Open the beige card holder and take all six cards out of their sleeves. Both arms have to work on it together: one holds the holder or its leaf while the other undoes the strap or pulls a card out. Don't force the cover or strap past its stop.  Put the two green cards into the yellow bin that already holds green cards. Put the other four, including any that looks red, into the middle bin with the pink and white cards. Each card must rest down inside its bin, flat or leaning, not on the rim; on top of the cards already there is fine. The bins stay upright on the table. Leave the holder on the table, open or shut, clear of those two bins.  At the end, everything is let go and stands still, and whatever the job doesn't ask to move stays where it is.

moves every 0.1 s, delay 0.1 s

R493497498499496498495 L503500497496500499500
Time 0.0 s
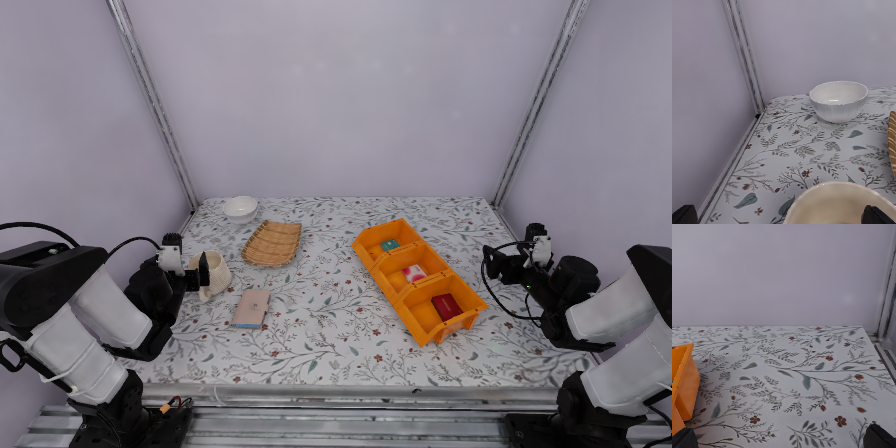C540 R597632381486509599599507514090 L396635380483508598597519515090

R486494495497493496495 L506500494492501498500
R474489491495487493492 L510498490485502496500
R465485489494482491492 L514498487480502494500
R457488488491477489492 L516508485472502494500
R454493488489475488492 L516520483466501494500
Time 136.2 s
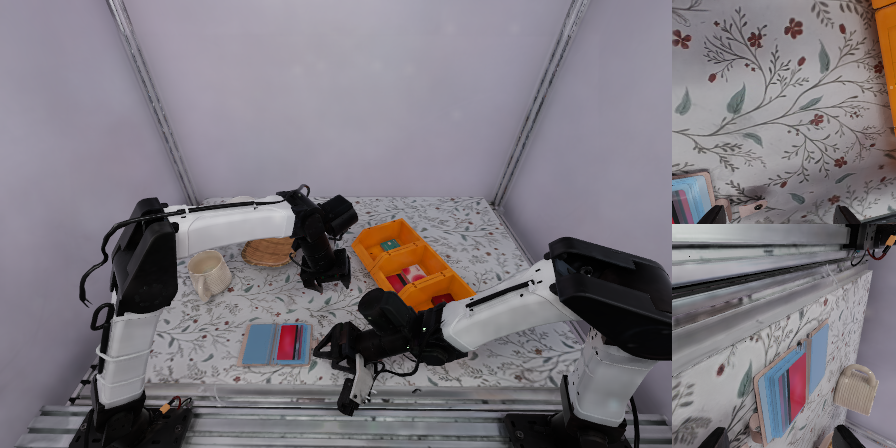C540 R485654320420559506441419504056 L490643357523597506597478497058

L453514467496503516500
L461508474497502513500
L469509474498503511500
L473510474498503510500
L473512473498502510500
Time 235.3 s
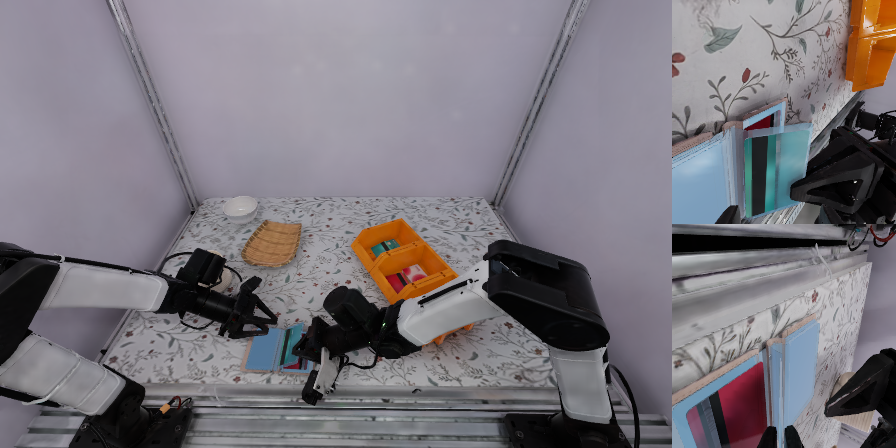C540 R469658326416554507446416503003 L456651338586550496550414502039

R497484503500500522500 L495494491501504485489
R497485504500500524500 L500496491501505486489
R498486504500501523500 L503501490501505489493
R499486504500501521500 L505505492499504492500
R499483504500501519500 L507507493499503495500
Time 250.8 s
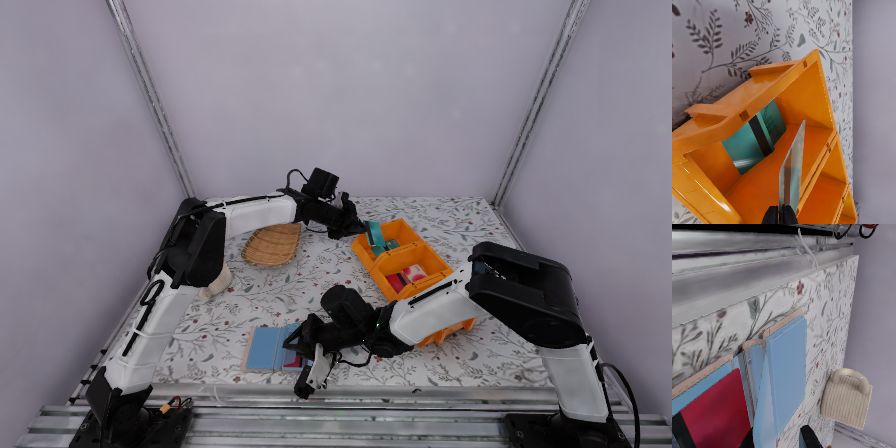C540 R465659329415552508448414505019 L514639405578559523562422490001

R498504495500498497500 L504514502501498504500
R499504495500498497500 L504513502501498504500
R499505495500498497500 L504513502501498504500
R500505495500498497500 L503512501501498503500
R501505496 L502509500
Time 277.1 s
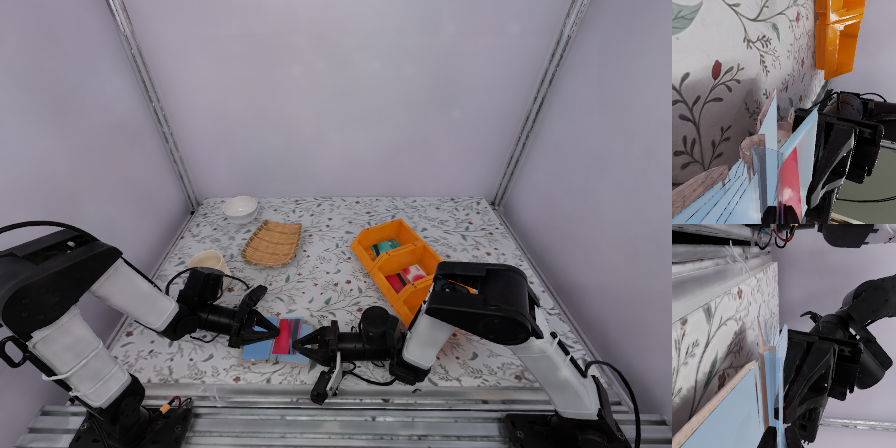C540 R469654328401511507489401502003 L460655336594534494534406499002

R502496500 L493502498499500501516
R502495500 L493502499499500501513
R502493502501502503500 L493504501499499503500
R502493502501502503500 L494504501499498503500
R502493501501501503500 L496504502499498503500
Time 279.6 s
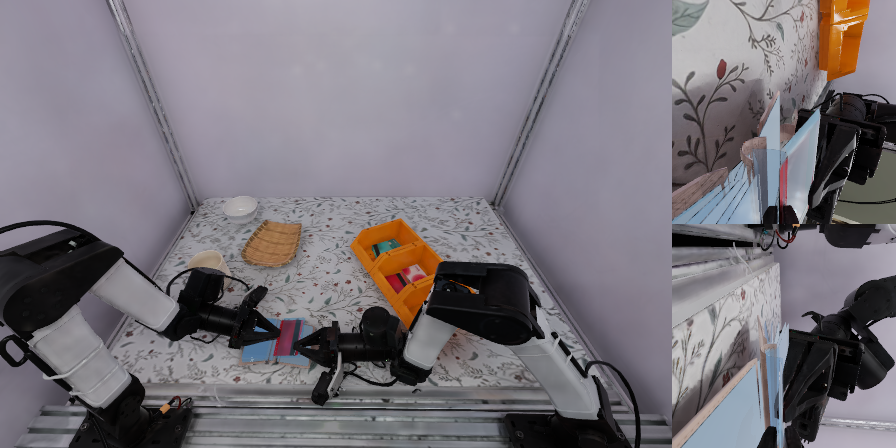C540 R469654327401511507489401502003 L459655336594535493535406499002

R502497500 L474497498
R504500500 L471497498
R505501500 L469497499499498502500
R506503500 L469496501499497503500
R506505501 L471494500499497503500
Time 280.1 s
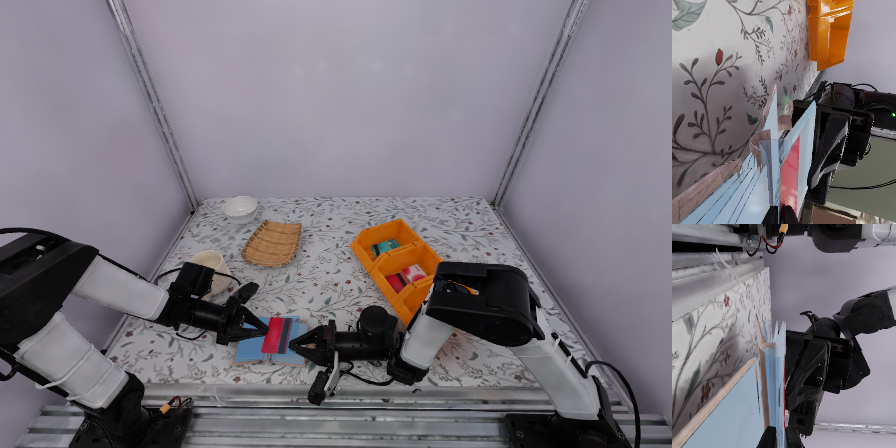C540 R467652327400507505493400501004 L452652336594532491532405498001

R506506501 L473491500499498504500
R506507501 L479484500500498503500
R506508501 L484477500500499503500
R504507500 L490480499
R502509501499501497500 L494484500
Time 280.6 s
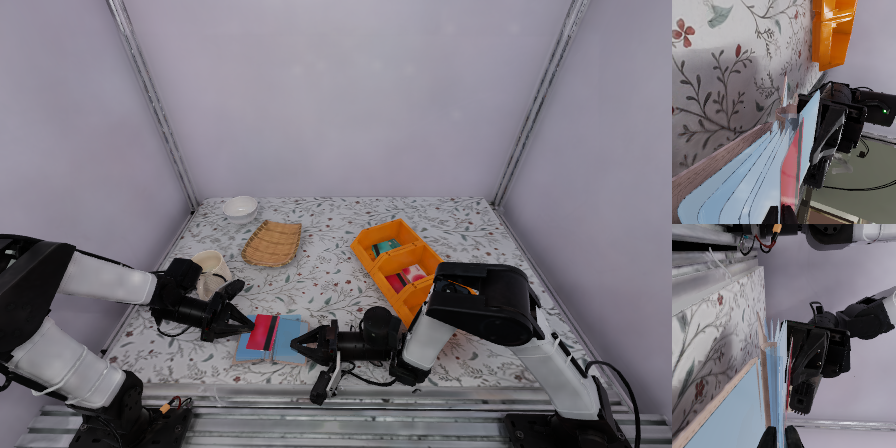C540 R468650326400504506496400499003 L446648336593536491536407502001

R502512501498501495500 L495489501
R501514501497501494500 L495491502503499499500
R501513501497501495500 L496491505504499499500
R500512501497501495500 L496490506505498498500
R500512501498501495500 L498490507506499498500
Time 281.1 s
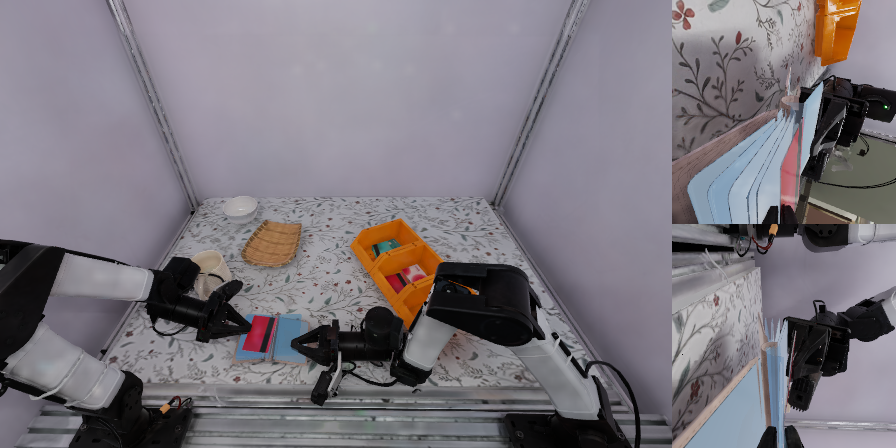C540 R469650326400504506496400499003 L445648335592537491538408504001

R500512501498501495500 L499491506505499497500
R500513500498500495500 L501493504504500497500
R501512500498500496500 L501495502
R500509500498500497500 L502496501
R500506500 L502496501
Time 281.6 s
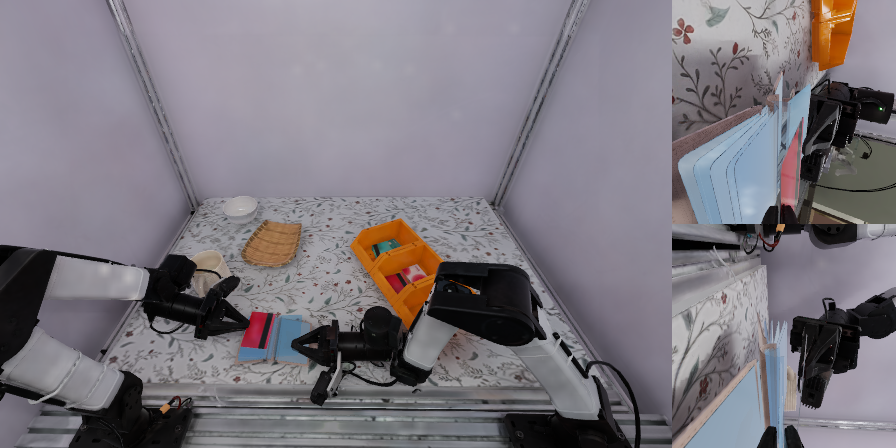C540 R469651327400507506493400500003 L444646336593537493537407501001

R500504500 L502497501
R500502500 L501497501
L501497500
hold
hold
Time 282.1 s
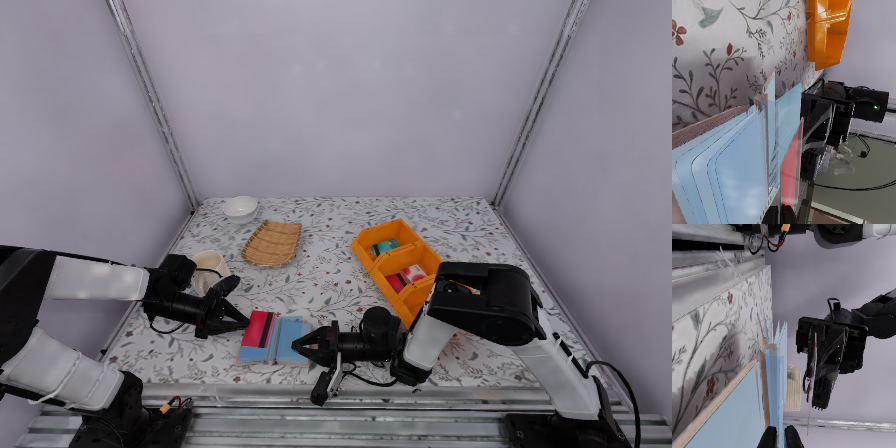C540 R469652327401508506492400500003 L445646336593536493536407500001

hold
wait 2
R500503500500500496500 L501492506
R499505500499500491500 L503484512
R499506500499500488500 L512477521501499504500
R499502500500500487500 L520476524500497508500
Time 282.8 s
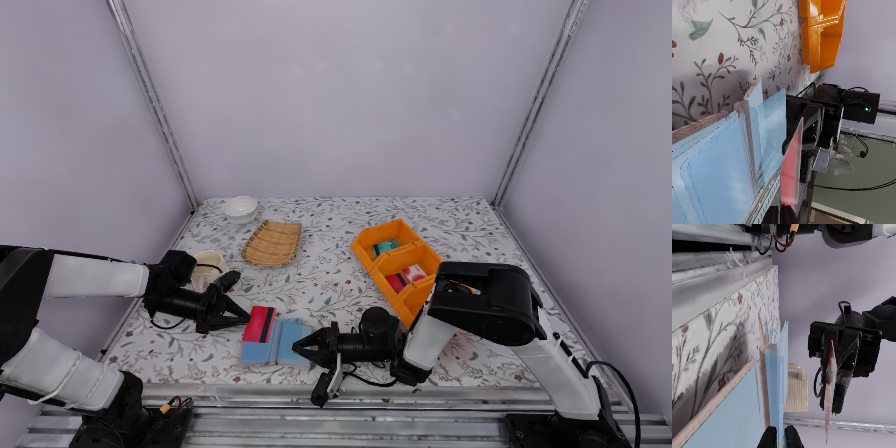C540 R469655326401515506485401503003 L445641340594535495535406497001

R498497500501500490500 L520483520499496510500
R498498500501499490500 L525492523500493514500
R497500499501499490500 L528499529501490517500
R497500499501499489500 L533501533502489519500
R497497499502499492500 L524502530503489515500
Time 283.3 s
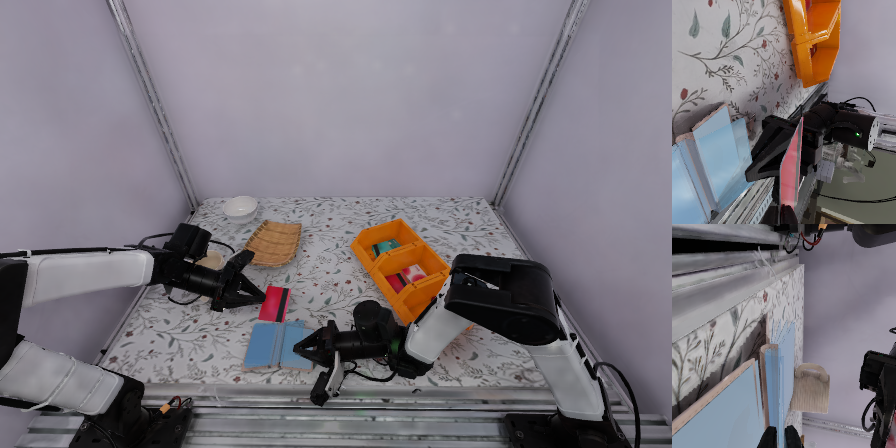C540 R469657327404527506473404504003 L457634346589545496545411494001

R497497499502499492500 L524505533503488516500
R497499499501499491500 L526510532503487517500
R497501498501499490500 L534509534504487519500
R498498498501499492500 L526507528504489515500
R499499498501499492500 L524508529504488513500
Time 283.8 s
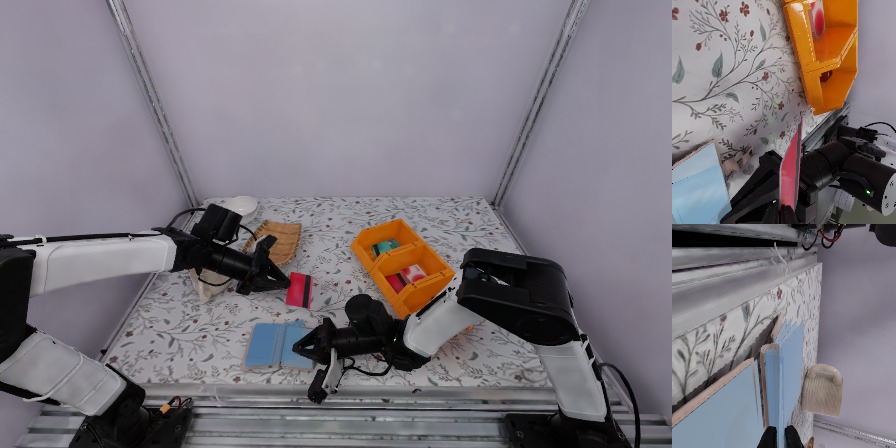C540 R469657328407536506464407504003 L470632354582557503557419492001

R499500498501500491500 L525511529503489512500
R498500498501499489500 L535511531504490512500
R498499498501499491500 L529509524503492510500
R499499496501499491500 L529510522503491509500
R499500495500499491500 L529510522503491508500
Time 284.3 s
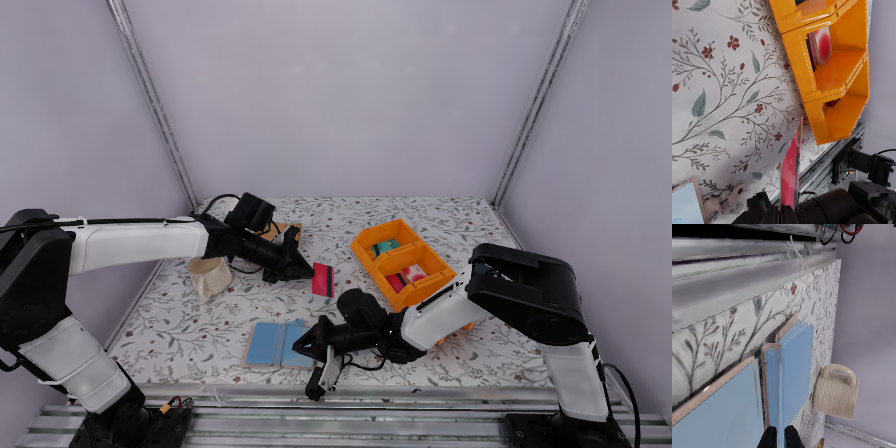C540 R469658329411545507455411504003 L481632360576564509565424493001

R499501495500499489500 L538511524503492508500
R499499495500498492500 L530512518502493507500
R501501494500498496500 L530513518502493507500
R503503494501498500500 L530513519502492507500
R503505494501499503500 L539512522503492508500
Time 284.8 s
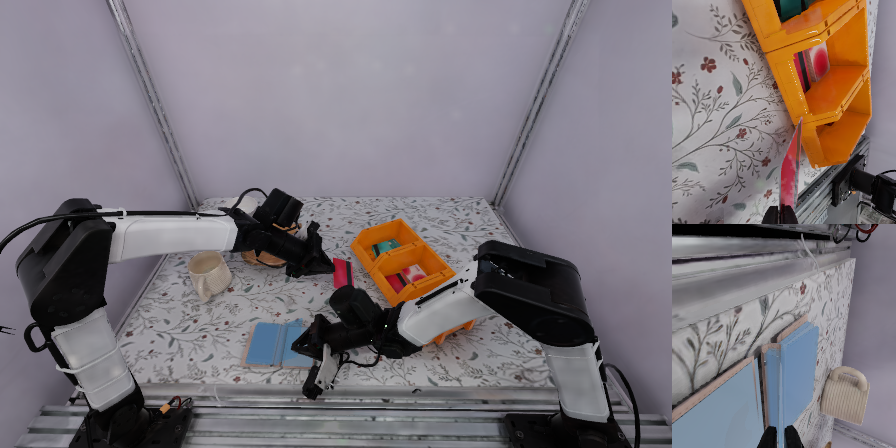C540 R468659329414550507450414505003 L494633365573567512568427493001

R503506495501499503500 L531513516503493507500
R503507495501499505500 L529515515502493508500
R502508495500499506500 L529515516502492508500
R502511495500499507500 L538513520502492508500
R502512494499498505500 L530515515502493507500
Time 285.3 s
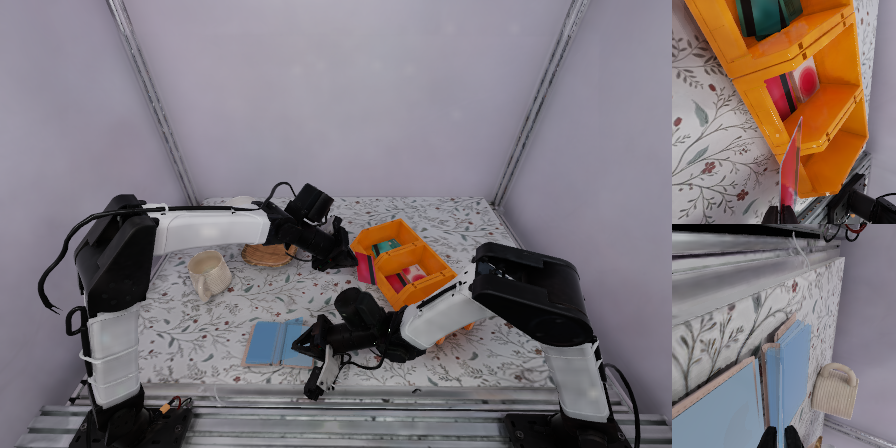C540 R469658329411544509456410502003 L509633370571569515570429492001

R502511493498498503514 L527517512501493508500
R502508493498498501511 L522518512501493508500
R502508492497498500509 L525515515502493508500
R504512491497498499500 L523515512502494507500
R504513491496498498500 L516517508501494508500
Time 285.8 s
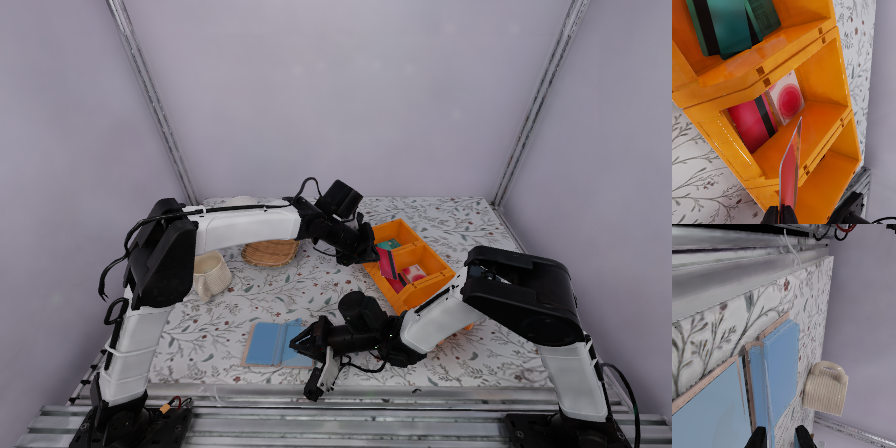C540 R468657329409539509460408501014 L521634374569571517572431493001

R506513492497498496500 L511517508501494507500
R507510495497499495500 L509516508501494507500
R507505497498499496500 L508515508502494506500
R507504497498499495500 L508515507502495506500
R507501497499499495500 L508515505502495506500
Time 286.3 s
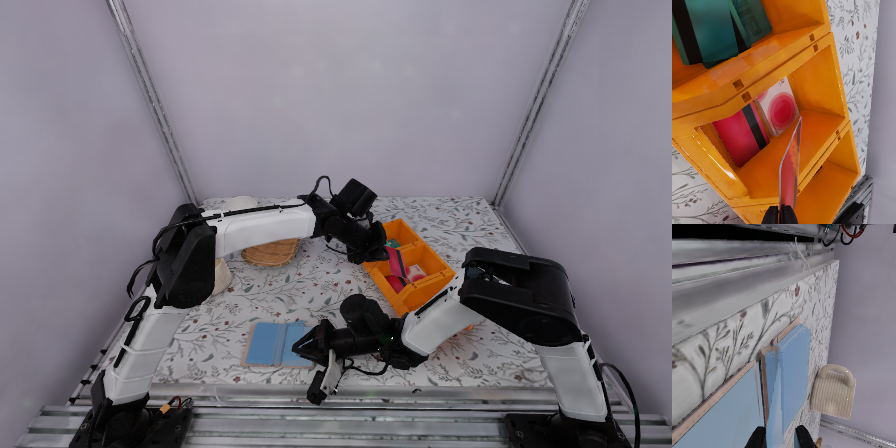C540 R470660328409542507458409502014 L525635375567572517574433493001

R506498497499499495500 L508514506502495506500
R506496497500499496500 L508515506502495506500
R504492498 L505515505502495505500
R503490498 L502515505501495505500
R502489499 L500515504501495505500
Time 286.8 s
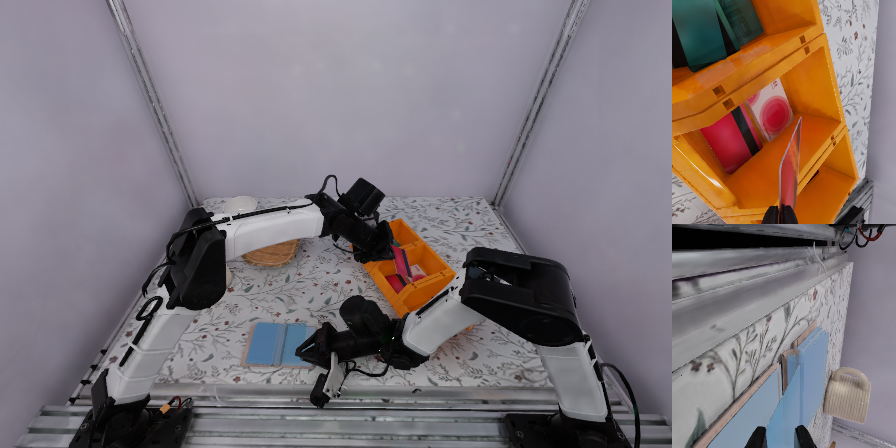C540 R471663327411546506454411504014 L528635376566573517574434493001

R501489499 L500514504501495505500
R501489499 L500514504502495504500
R500490499 L500513504502496504500
R500494499 L500512504502496504500
L500510503502497503500
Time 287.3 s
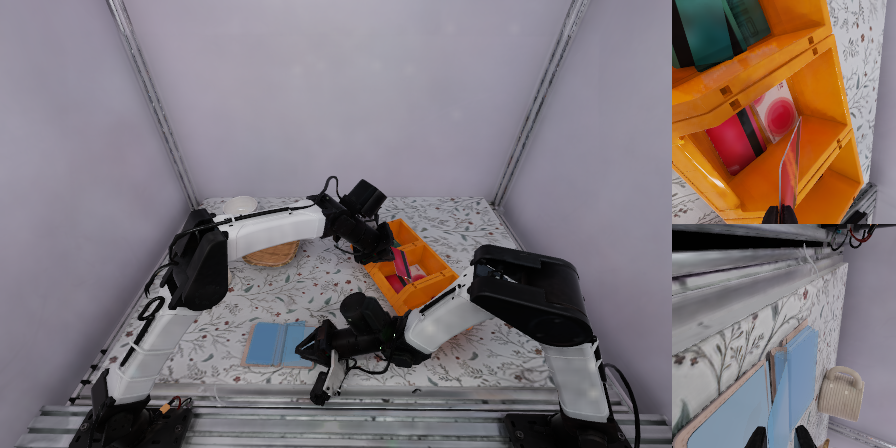C540 R471659327411545507455411503014 L528638376564575519576436495001

R501503499 L500505503
R501503499 L500498503
R501502500 L500495502
L500495501
L501495500
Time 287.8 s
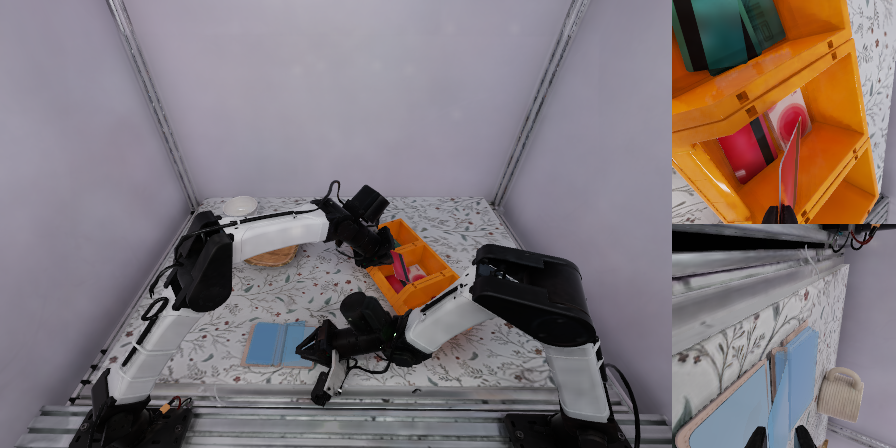C540 R472660327412546506454411502014 L528640376561576521578438496001

L501495500
L501495500
L501495500
L501495500
L500496501
L500496501
R511492499499500495510 L506505503
R522484499499500490510 L512514505
R529475490499500489507 L515521506
R530468483500501492500 L517532506
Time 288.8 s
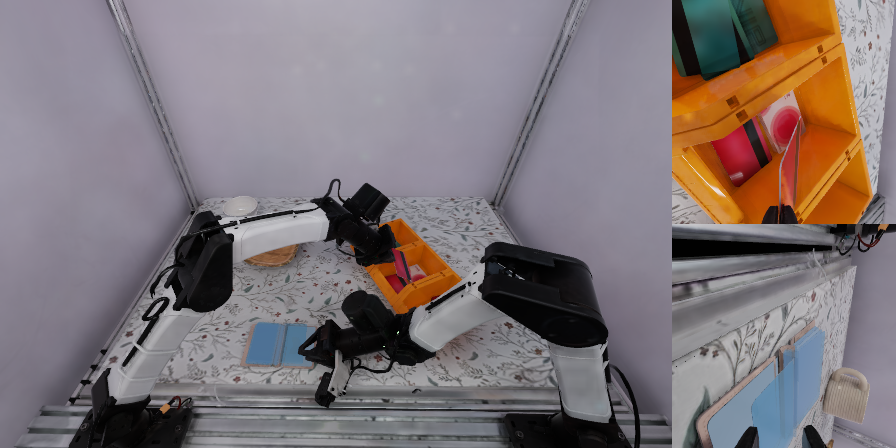C540 R476656326414551506449414503023 L531638378564574523576436494001

R531473475499501492500 L515540503498500502500
R527490480499501491500 L512534501498500502500
R525493477499501490500 L511528501
R526491478499502491500 L511523501
R530486474499503491500 L513523503
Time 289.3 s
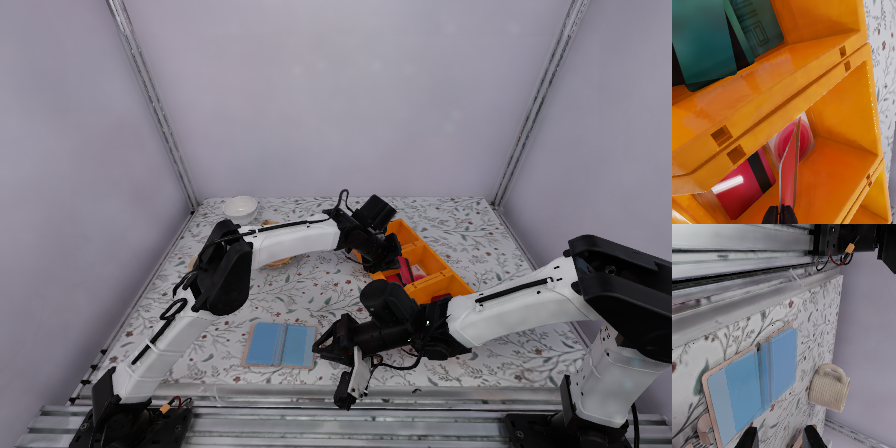C540 R485645318416554505446416502023 L535648379563574522577436495001

R525486479499503493500 L510524501
R516494489498503494500 L506523499
R510506498498504494500 L502519498498500503500
R507515501497504493500 L502513499499500502515
R505513502498504495500 L501512499499500502515
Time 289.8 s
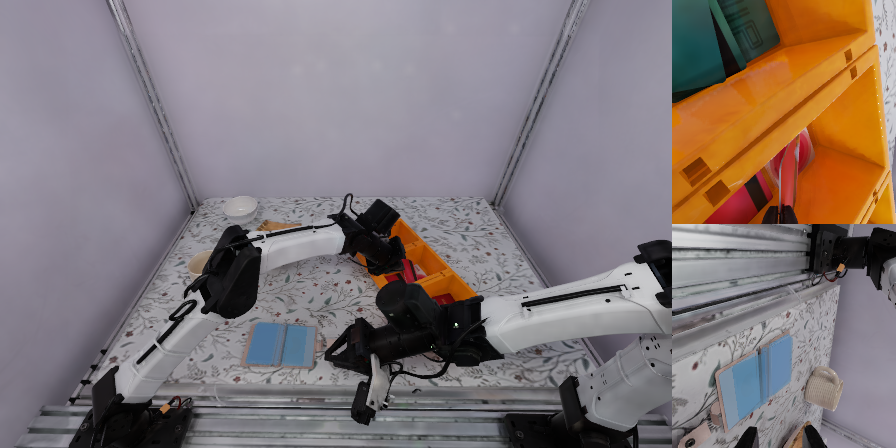C540 R490639312417556505444417501023 L538650380564573522576435494003

R504510502498504496500 L499515497498500503512
R503509501498503496500 L498517496498500503500
R502508501498503497500 L498515497498500503500
R501507500499502497500 L498509498
R500505500 L492495497
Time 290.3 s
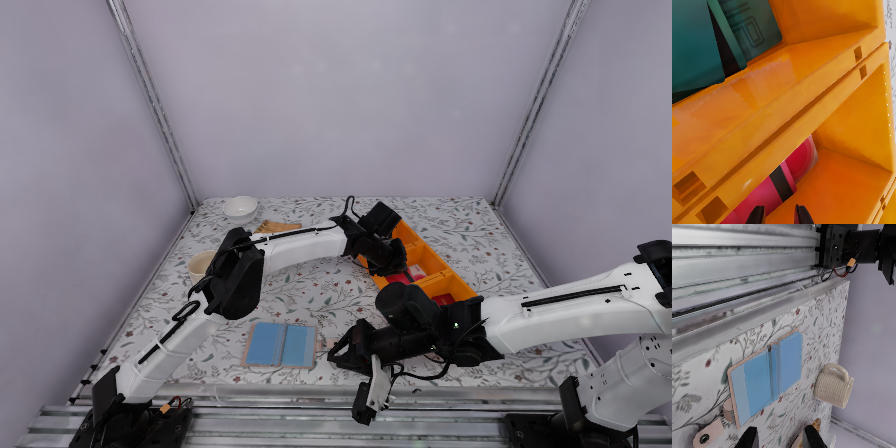C540 R491640313419559506442419504023 L538653380563575521577436495015

R500504499 L486484495
L477472493
R498498500 L472453493
R498498500 L474432496503500495500
R498498500 L473433498501497496523
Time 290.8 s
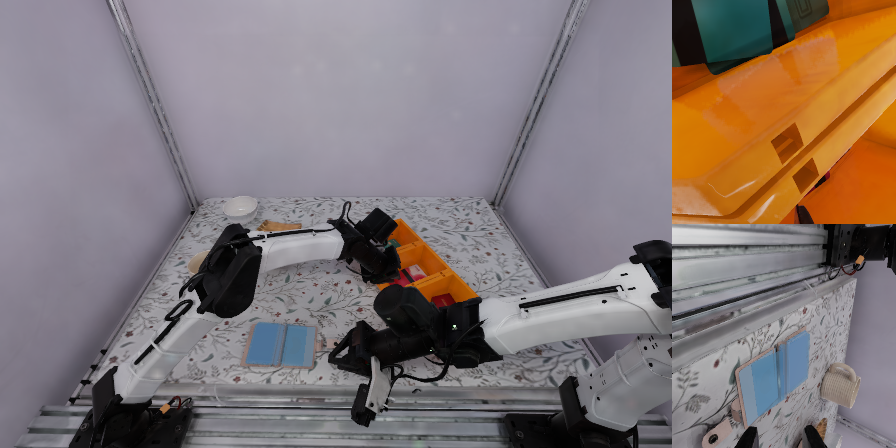C540 R491642313420560506440420505023 L532653375559579518580441497015

R498498500 L471445503499494497523
R498497500 L469461505496492500515
R498497500 L469474504495492502500
R498497500 L473478502495493501500
R499497500 L477477501496494500512
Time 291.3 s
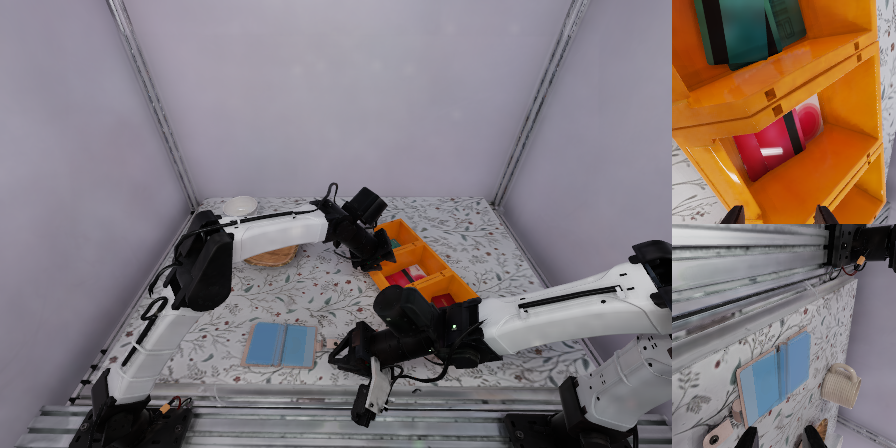C540 R491642313420560506440420505023 L524643376557580520581441504038

R499497500 L480473501497495499512
R499497500 L482470503499495498508
R499497500 L482470503499496498500
R499497500 L482471503499496498500
R499497500 L482472503499496498500
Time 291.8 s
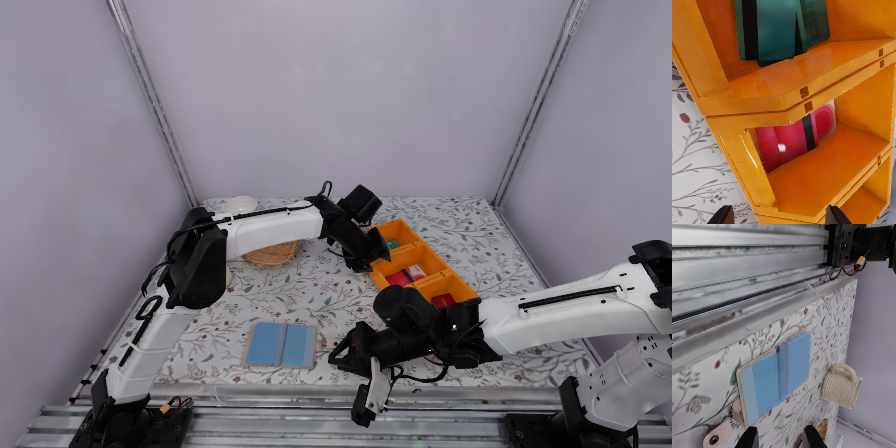C540 R491642313420560506440420505023 L520642376555581519581443510049

R499497500 L484474502499496498500
R499497500 L487476502500497498500
R499497500 L490477501501498498500
R499497500 L491477501501498498500
L491477501501499497500
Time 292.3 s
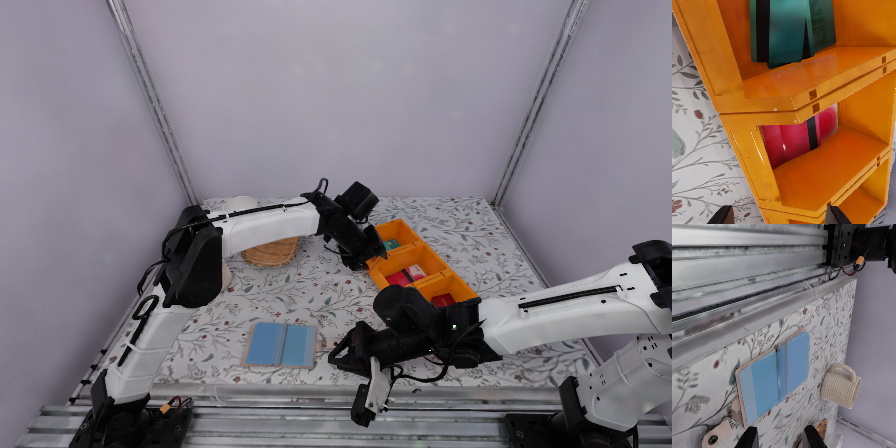C540 R491642313420560506440420504023 L519641376554582519582444513049

L492476502502499497500
L493477502502499497500
L496482503502499497500
L498492501
L500504499
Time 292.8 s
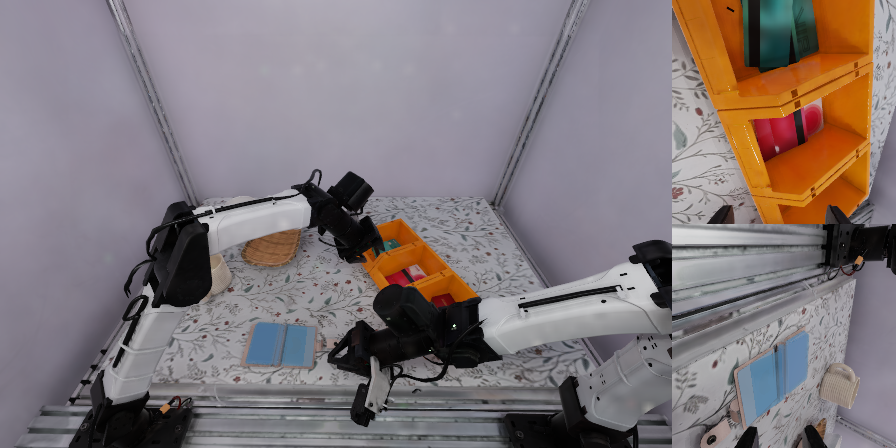C540 R491642313420560506440420504023 L516633377556580522579441513049

L501509499
L501508500
L502505501
L502505501
L502505501
L502505501
L502505501
L502505501
L502505501
R500500500500500501540 L502505501500500501540
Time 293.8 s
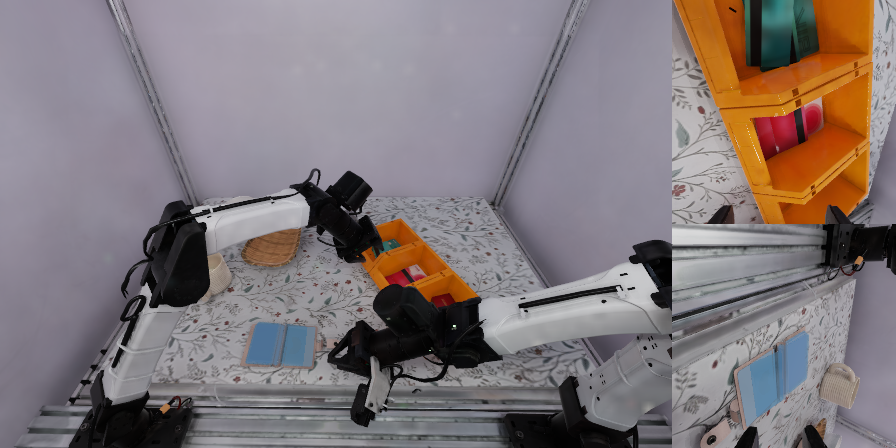C540 R491641313420560506440420504023 L516634377556580521580441513049

R500500500500500501540 L501505500500500501540
R500500500500500500540 L501502500500500501526
R500500500500500500528 L501498500
R500500500500500500522 L501496499
R500500500500500500509 L501496500
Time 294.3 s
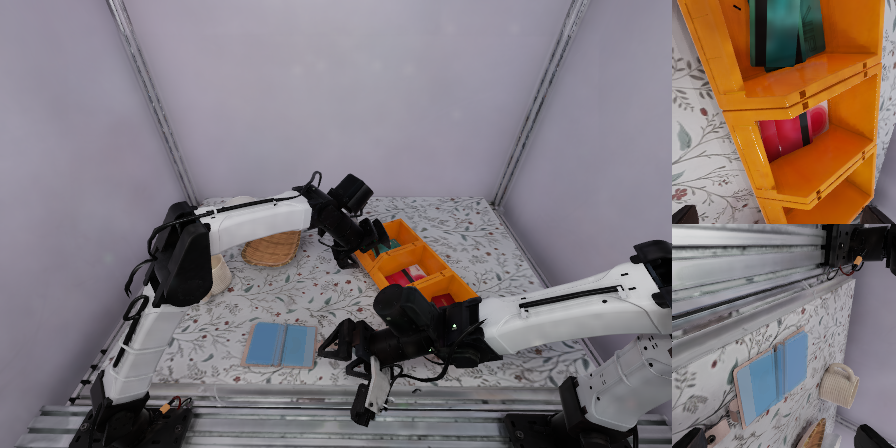C540 R491641313420560506440420504088 L516636377555581521580442514088

L501496500
L500497500
hold
L498502499
L498502499
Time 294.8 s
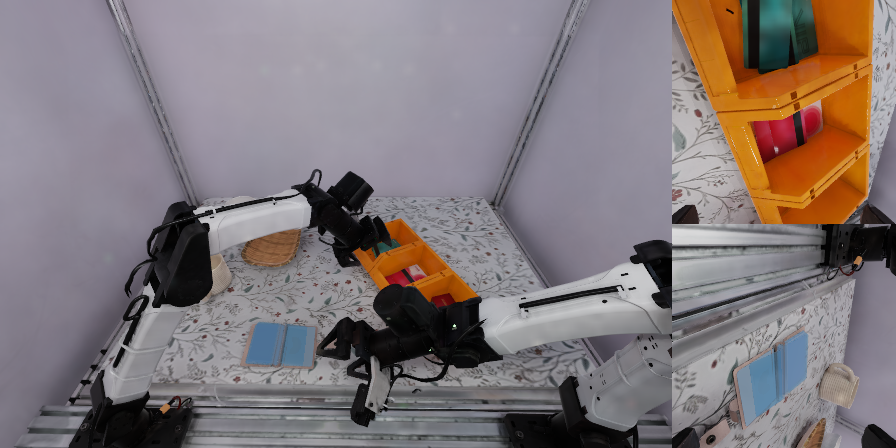C540 R491641313420560506440420504089 L517635377556580521580441513088

L498502499
L499502499
hold
hold
hold
hold
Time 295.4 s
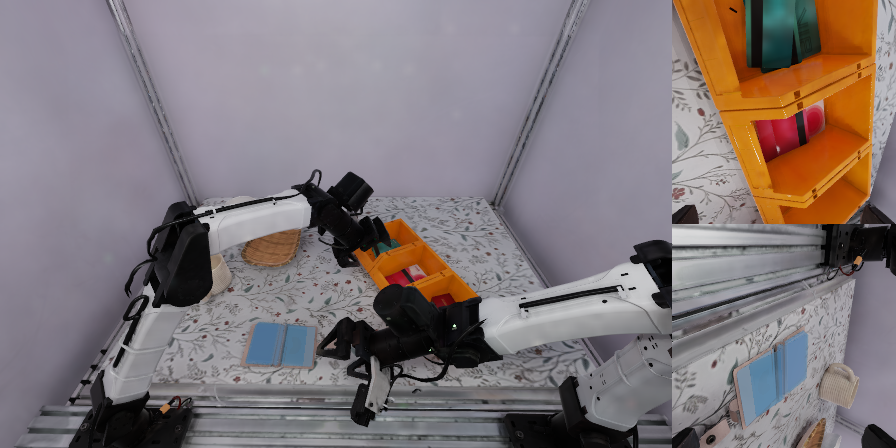C540 R491641313420560506440420504089 L516635377555581521580442513088

hold
hold
hold
hold
hold
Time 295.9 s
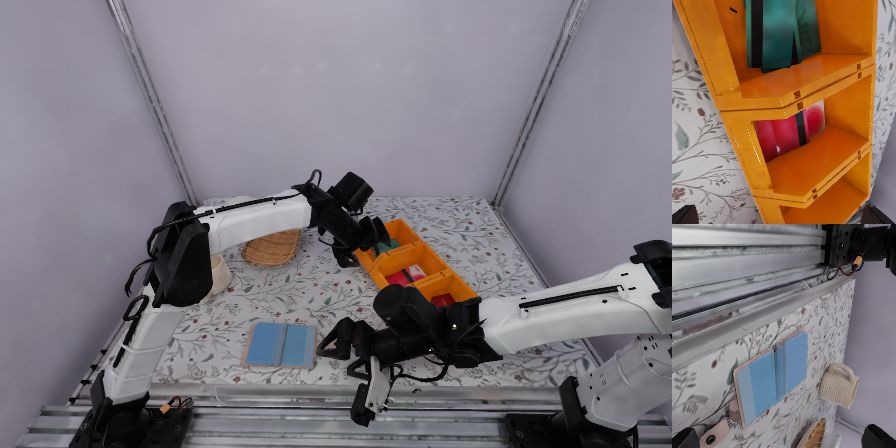C540 R491641313420560506440420504089 L516635377555581521580442513088

hold
hold
hold
hold
hold
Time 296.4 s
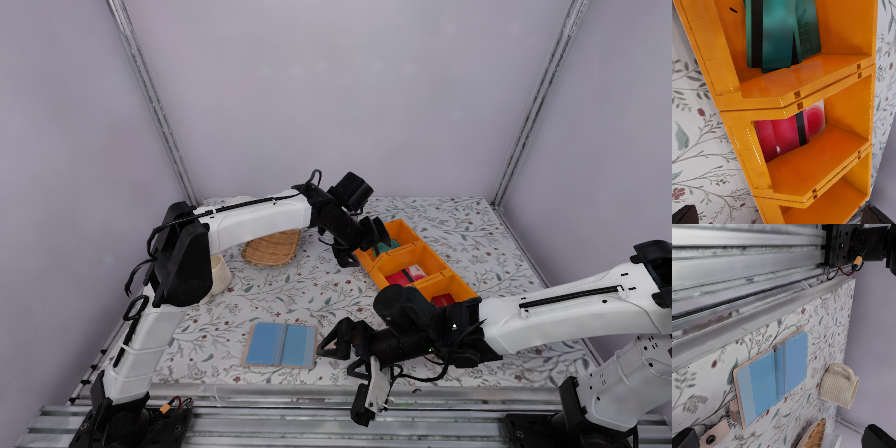C540 R491641313420560506440420504089 L516635377555581521580442513088

done
